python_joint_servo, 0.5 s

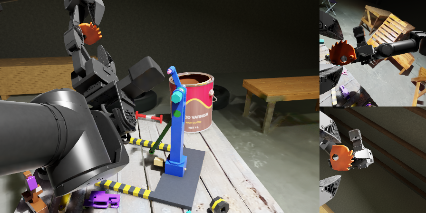R joints 99 -125 -72 -106 -124 1 70, 361 -12 386, -13 86 49, 58 47 -67, 68. L joints 64 108 77 -136 39 4 -34, 361 1 396, 16 -85 -50, -64 30 -71, 55. Camera 424 -588 467, 16 90 -41, 99 -17 0
right.servo_j([1.733, -2.174, -1.264, -1.848, -2.165, 0.026, 1.223])
right.gripper.move(0.068)
left.servo_j([1.119, 1.877, 1.336, -2.376, 0.685, 0.077, -0.589])
left.gripper.move(0.055)

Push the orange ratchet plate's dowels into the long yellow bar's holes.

right.servo_j([1.729, -2.180, -1.269, -1.861, -2.168, 0.021, 1.209])
right.gripper.move(0.069)
left.gripper.move(0.014)
